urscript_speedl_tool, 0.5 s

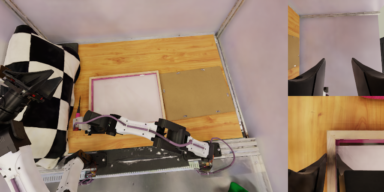R -272 812 79, -70 70 -9, -10 2 99, 14. L -285 402 200, 51 3 86, 3 -100 1, 44. Camera 844, -1 95 32, 100 1 0

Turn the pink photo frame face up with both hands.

speedl(in_tool([0.110, 0.007, -0.071, -0.02, 0.32, -0.01]), a=5) # right
rq_move(255) # right
speedl(in_tool([0.000, 0.000, 0.000, 0.00, 0.00, 0.00]), a=5) # left
rq_move(127) # left
